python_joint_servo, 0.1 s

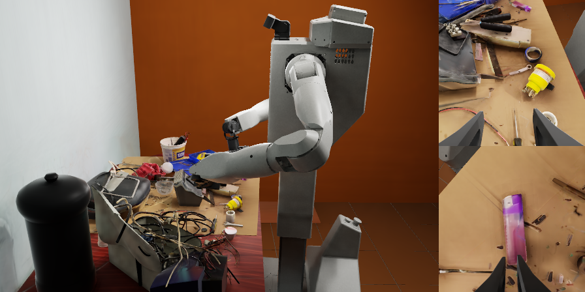R joints -1 -57 39 117 28 4 79, 291 -205 54, -24 24 -94, 70 71 0, 11. L joints -13 75 -19 -111 30 -6 58, 349 269 175, -5 -82 -58, -100 6 1, 45. Camera 90 1793 901, 14 -93 -34, -99 -15 0
right.servo_j([-0.013, -0.994, 0.672, 2.044, 0.497, 0.076, 1.374])
right.gripper.move(0.011)
left.servo_j([-0.233, 1.303, -0.323, -1.944, 0.524, -0.103, 1.013])
left.gripper.move(0.045)

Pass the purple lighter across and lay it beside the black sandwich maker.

right.servo_j([-0.015, -0.992, 0.685, 2.057, 0.542, 0.064, 1.372])
right.gripper.move(0.044)
left.gripper.move(0.046)
